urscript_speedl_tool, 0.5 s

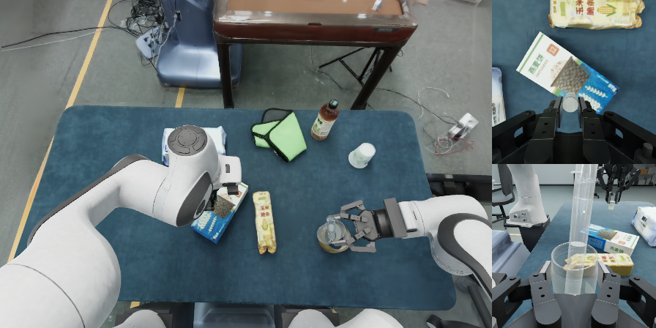R 241 740 108, -93 36 -9, -9 2 100, 52. L -98 733 208, 1 100 -2, 7 -2 -100, 19. Camera 918, 0 92 38, 100 0 0

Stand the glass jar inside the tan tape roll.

speedl(in_tool([-0.040, -0.016, -0.033, 0.00, 0.01, 0.00]), a=5) # right
rq_move(218) # right
speedl(in_tool([0.008, 0.000, 0.060, 0.00, -0.01, -0.01]), a=5) # left
rq_move(254) # left
